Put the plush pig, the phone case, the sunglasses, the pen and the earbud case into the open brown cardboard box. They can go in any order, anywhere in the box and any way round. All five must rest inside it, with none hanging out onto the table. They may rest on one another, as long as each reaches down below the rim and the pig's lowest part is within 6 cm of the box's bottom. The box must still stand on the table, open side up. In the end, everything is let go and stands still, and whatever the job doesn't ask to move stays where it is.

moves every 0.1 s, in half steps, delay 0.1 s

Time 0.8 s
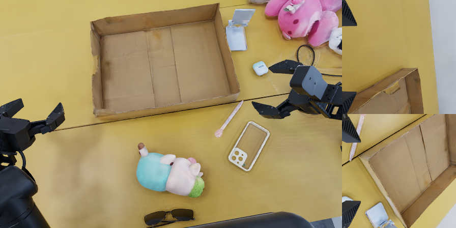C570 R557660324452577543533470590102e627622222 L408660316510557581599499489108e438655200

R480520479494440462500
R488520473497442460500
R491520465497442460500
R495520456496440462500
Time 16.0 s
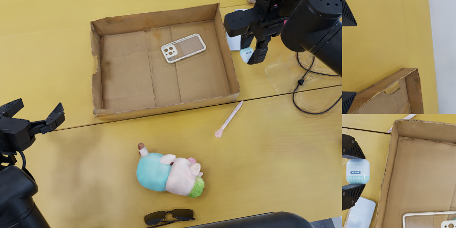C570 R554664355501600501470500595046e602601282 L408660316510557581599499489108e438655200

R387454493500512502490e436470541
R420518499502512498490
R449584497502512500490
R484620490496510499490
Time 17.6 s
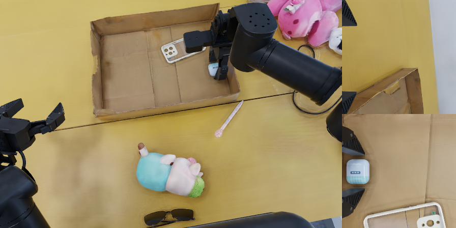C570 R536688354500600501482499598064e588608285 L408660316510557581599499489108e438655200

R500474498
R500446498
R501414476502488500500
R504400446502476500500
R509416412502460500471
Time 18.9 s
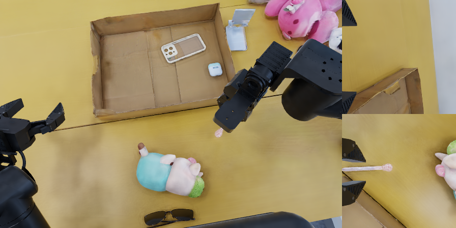C570 R541669306500600501423499563036e621595270 L408660316510557581599499489108e438655200

R502510490
hold
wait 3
R500520502
R500542502
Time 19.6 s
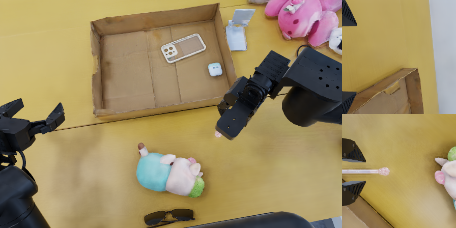C570 R541671305499600501422498562036e621597269 L408660316510557581599499489108e438655200

R503566497
R501578496497498497500
R501570494
R501556494
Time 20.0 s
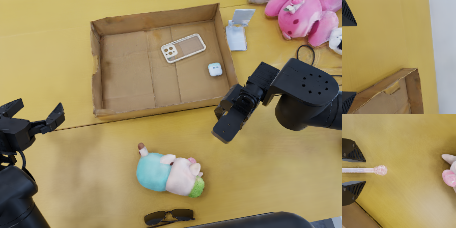C570 R541685305500600500421500562036e620600269 L408660316510557581599499489108e438655200

R503536497
R503524497
R500514500500500500464
R500510498500500500464
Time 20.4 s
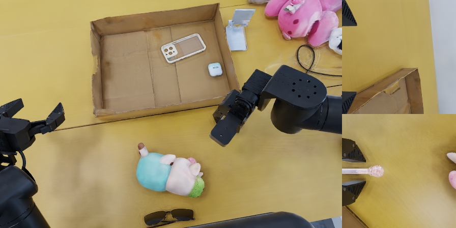C570 R541690305500600500421500562025e619602269 L408660316510557581599499489108e438655200

R500506498500500500474
R500504498500500500491
R505480495500500500491
R510456492500500500491
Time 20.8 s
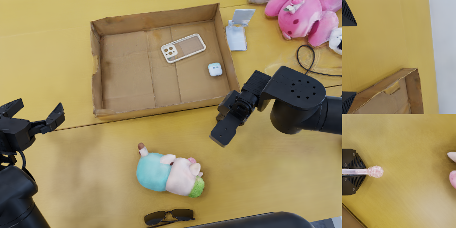C570 R542689304500600500421500562010e620601268 L408660316510557581599499489108e438655200

R516422493
R518400492
R515414497502496500491
R510434500502492500490
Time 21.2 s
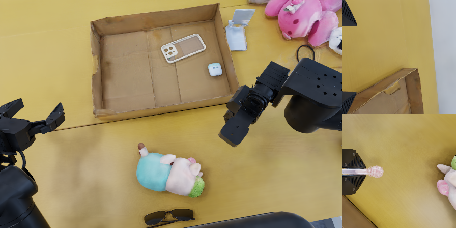C570 R545673301500600499420500561010e624596266 L408660316510557581599499489108e438655200

R506466501
R501488504
hold
hold
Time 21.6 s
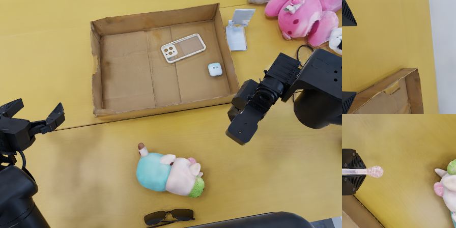C570 R545669301500600500419500559010e625593265 L408660316510557581599499489108e438655200

R504474501500492500490
R508448502500486500490
R495430540504476501490
R481426569504466501490
R461460604504460501490
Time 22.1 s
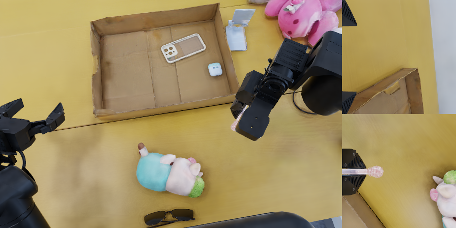C570 R545657307500600499409501543010e621591270 L408660316510557581599499489108e438655200

R446500621502456500490
R443520620500458500490
R443520617500458500490
R454548596500462500490e381494564
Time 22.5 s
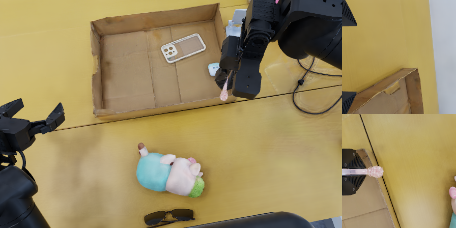C570 R534658331500600500400499509010e603593283 L408660316510557581599499489108e438655200

R465578576500466498490e380498549
R489604543499474496490
R497616516498482498490
R504598499498492498490
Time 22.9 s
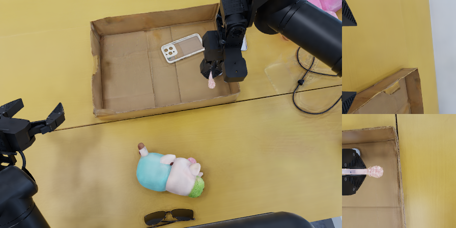C570 R529678342499600501401499488010e584595291 L408660316510557581599499489108e438655200

R501570494
R498540498
R501524496
R500512498498500500520
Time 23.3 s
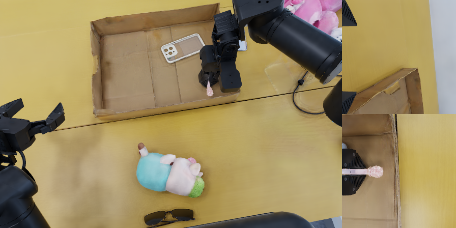C570 R529687341500600501401500488010e580599291 L408660316510557581599499489108e438655200

R500508498498500500520
R500506498500500500517
R500504498500500500507
hold
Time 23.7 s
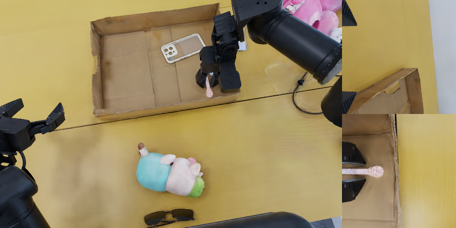C570 R529688341500600500401500488028e579599291 L408660316510557581599499489108e438655200

hold
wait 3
R502472500 L519492490500508502500
R504442501 L538484478497516503500
R524404501505500503500 L568476460494530509500
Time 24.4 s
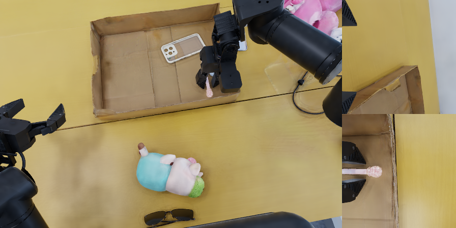C570 R529683340500600499401500488028e584597290 L411659314514558580599500483108e434654198

R542382497507500506500 L589472448493544513500
R565376494510500508540 L601474442491556514500e415468457
R572380489512500511540 L604480439490562516500e408460469
R581386487510502510540 L597486440490564518500
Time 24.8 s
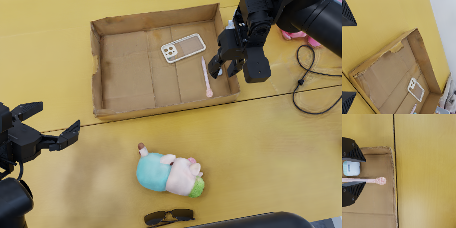C570 R541660338494600504401495488057e600589286 L432653303536565567585507447108e420649192

R579390487510500510540 L597492440490564518500
R563414492509500506539 L592496445490564518500
R546434496505500503527 L594500445490566516500
R521466498504500501514 L592506445490566516500
